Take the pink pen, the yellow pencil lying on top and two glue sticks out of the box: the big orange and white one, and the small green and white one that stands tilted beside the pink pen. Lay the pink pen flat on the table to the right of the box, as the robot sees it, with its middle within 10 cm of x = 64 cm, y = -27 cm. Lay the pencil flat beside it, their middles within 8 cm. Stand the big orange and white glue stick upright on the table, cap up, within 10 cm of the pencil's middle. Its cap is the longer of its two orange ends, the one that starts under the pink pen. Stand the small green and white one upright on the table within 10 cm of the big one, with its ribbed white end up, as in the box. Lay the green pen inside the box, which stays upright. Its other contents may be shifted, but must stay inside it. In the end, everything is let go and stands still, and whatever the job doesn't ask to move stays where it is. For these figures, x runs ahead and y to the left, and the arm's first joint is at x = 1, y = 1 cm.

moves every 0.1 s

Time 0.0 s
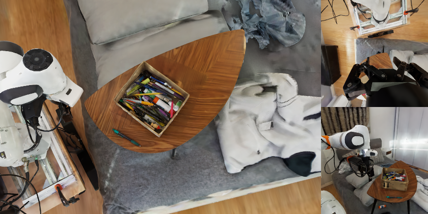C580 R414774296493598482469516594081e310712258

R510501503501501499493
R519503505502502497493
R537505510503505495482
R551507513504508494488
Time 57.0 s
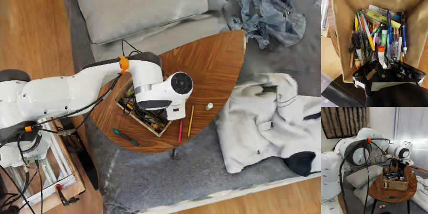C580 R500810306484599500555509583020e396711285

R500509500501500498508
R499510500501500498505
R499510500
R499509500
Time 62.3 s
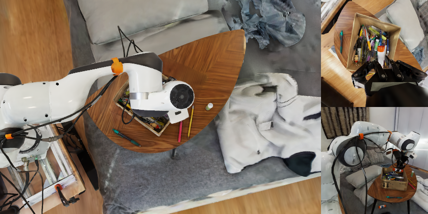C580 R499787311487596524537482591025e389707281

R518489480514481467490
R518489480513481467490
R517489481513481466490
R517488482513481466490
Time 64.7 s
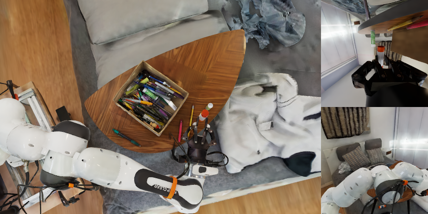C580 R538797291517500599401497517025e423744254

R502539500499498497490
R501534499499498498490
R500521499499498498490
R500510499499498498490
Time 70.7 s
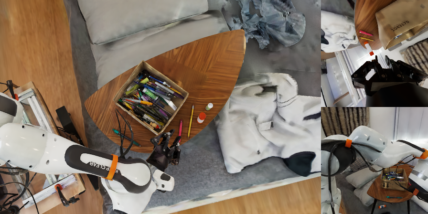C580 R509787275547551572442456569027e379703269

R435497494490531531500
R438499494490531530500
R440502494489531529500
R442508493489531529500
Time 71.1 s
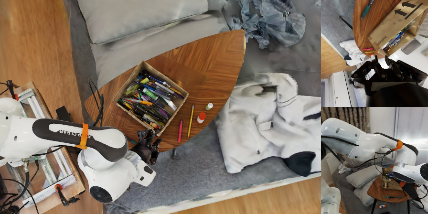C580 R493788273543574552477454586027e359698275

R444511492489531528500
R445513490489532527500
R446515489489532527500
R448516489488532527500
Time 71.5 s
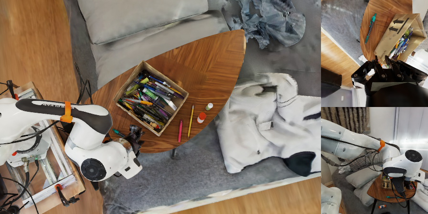C580 R478793272529591530513465593027e349698281

R448518491489531527500
R454526493490528524500
R460534495492525521500
R473536498495519514500
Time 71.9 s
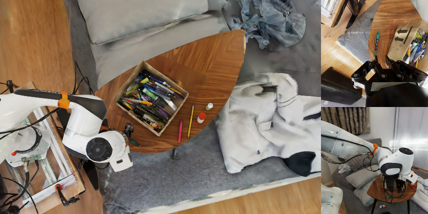C580 R466800270512598515539481590027e347699285

R485535499497513508500
R494524499499509503500
R501513498499507500500
R503505497500506499500
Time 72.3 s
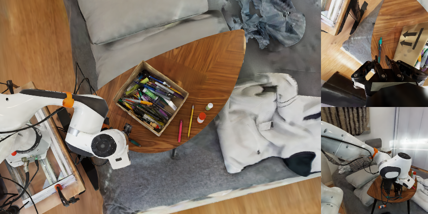C580 R462809271505599513547487587027e349699285

R504500497500505498500
R504499498500505498500
R504498498500505498500
R502499499500504498500
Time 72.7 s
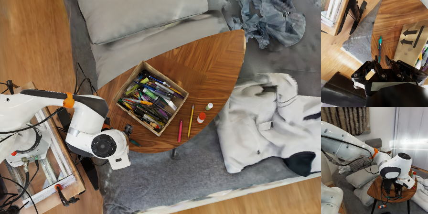C580 R463809270506599512549486586027e350699285

hold
hold
hold
hold
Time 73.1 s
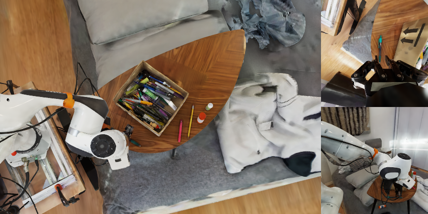C580 R463809270507599512550486585027e350699285

R499498501
R499498501
R499498501
hold
hold
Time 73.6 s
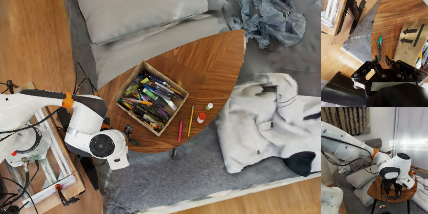C580 R463809270508599512550486585027e349699285

hold
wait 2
R501508503
R501515506
R502522507
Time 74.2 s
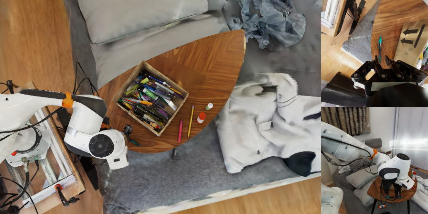C580 R462810270508599512551486585027e349699285

R503527508
R505529508
R506528507
R506524506
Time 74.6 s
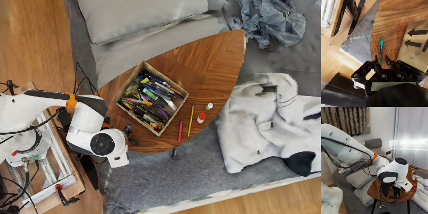C580 R462817272508599512551486585027e352698284

R506520505
R506514505
R505509504
R505505504
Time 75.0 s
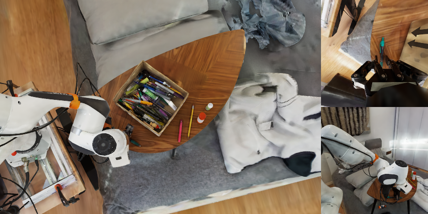C580 R462821272507599512551486585027e355698283

R505504504
R505503504
R505503504
R504503504
R504502503
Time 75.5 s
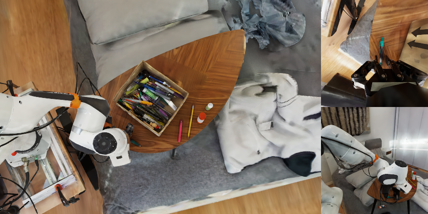C580 R463821273508599512550486585027e355698283

R503501501500500501473
R503501501500500501473
R502501500500500501475
R502501500500501501484
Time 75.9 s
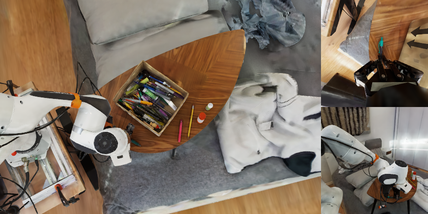C580 R463821273508599512550486585009e356698283

R501501500500501501491
R500501499500501501491
R498495498500500501491
R497489498
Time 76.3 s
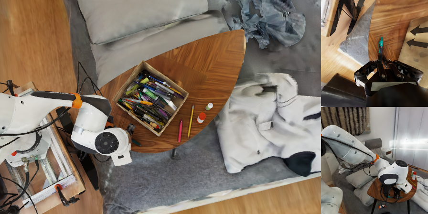C580 R464821273508599512551485585009e356698283

R497483497
R496477496
R495473494
R493471492
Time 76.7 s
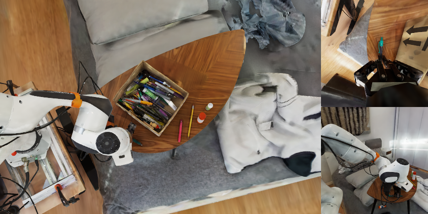C580 R465818274507599513550485585009e356698283

R492476492
R491482493
R491488493
R491491494
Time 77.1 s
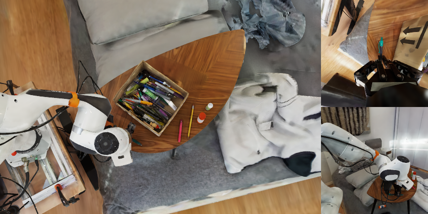C580 R465815273508599514550485585009e353698283

R491492494
R491492493
R493492494
R495494496
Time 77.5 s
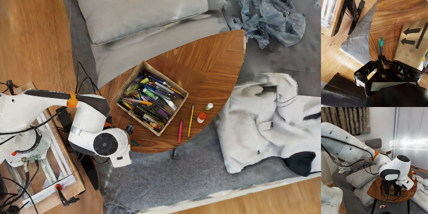C580 R464813272507599513550486585009e352698284

R496497498
R497500500
R498503500
R499503500
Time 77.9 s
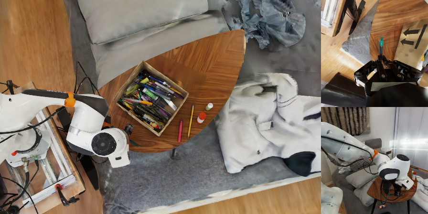C580 R463812272507599512550486585009e351699284

R500503500
R501502500
R502501500
R502501500
R502500500
R502500500
R502500500
R502500500
R502500500
R502501500
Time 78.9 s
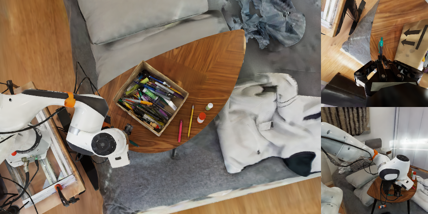C580 R462812272507599512551486585009e351699284

R502501501
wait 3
R500490501
R500479500
R501461501
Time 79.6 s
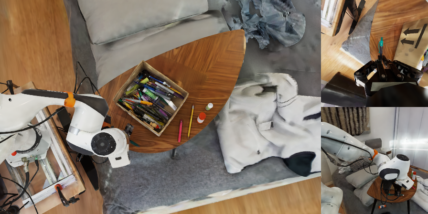C580 R463811271507599512550486585009e350699284

R500446501
R507436512501501504491
R514434521501501506491
R528442537501501510491
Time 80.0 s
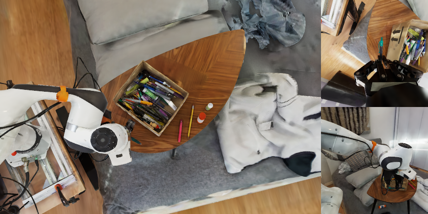C580 R465797273507599512551486585009e347699285

R539452547501501513491
R549472556501501515491
R557489560502502517491
R560511559503502518491
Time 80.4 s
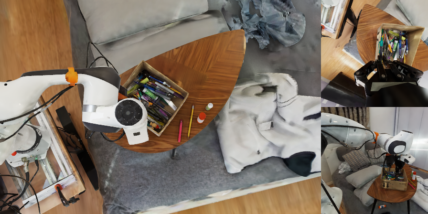C580 R477784291496599511553493584009e361699282

R561525557503502518491
R553537546503502516491
R544544537503501514491
R529545522503501510491
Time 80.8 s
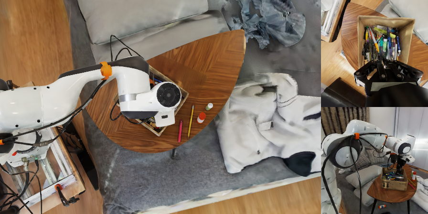C580 R492796305484598512555498584009e385705277

R516543511502501507491
R508534504501501504491
R504526502
R502517501
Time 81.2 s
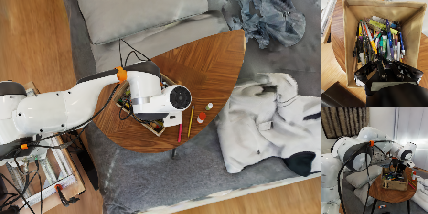C580 R495808307480597514555500583009e394709276

R500513501
R499508499
R498504499
R498502498
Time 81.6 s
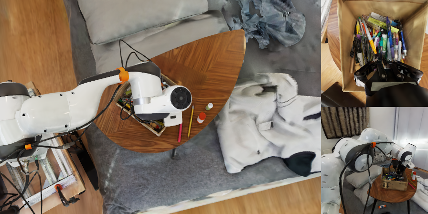C580 R495811308480597514555499583009e396710276

R498500498
R498500498500500500514
R497500498499500501506
R497500498500500501506
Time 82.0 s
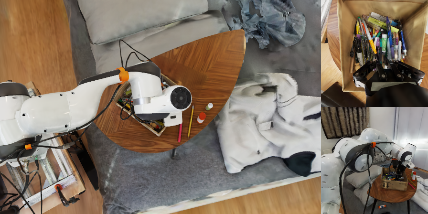C580 R495811308480597514555499583015e396710276

R497500498
R497500498
R498500499
R498500499
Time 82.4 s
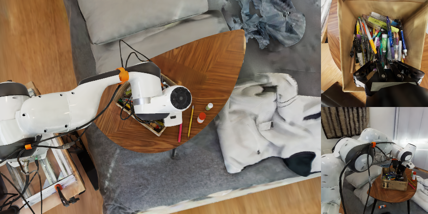C580 R495811307480597514555500583014e396710276

R497500499
R498500499
R498500499
R497500499
R498500499
R498500499
R498500499
R498500499
R498500499
R498500499
R498500499
R498500499
R499492498
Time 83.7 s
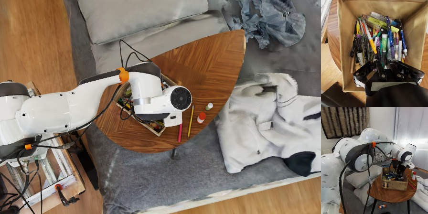C580 R495811307480597514555500583014e395710276

R501484497
R503471496
R506460497
R509448500
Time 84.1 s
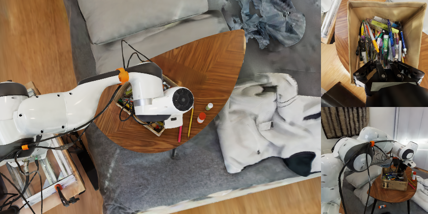C580 R494805305477596513556502583014e395710275

R510439503
R509436505501500497540
R508436507501500497540
R507446508502500498540
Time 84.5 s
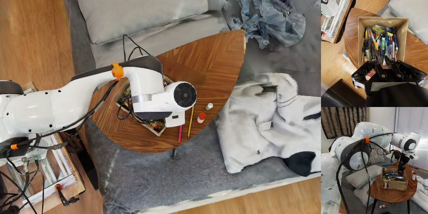C580 R495787304478597512555502583029e392708276

R507456508502500498534
R507473508502501499526
R507486508502501499518
R507494508502501499510
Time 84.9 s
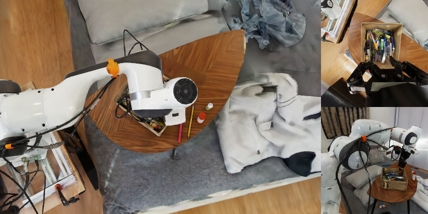C580 R495779304478597512555502584058e391708276

R507497508
R507497508
R507497508
R507497507
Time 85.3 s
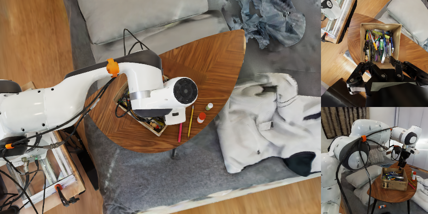C580 R495779305479597513555501583059e391708276

R507498505
R505500503
R504501502
R502501501
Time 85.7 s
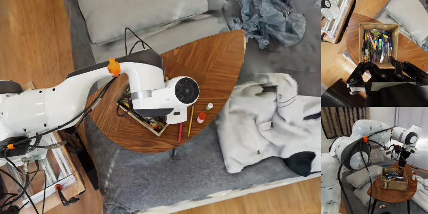C580 R496779306479597514555500583059e392708276

hold
hold
hold
hold
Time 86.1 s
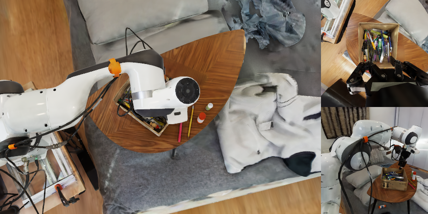C580 R497779306479597514555500583059e393709276

hold
hold
hold
hold
